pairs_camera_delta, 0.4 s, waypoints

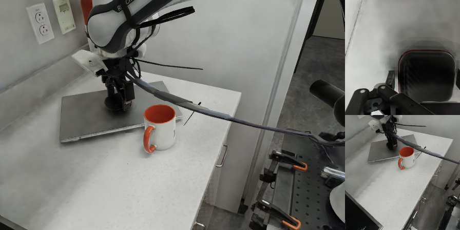R -173 -38 787, -5 82 58, -66 -46 59, 82. Camera 667, 0 -79 -61

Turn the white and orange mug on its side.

position x=+17 y=-27 z=-54 rotation rx=-0.8 ry=-3.0 rz=-1.6
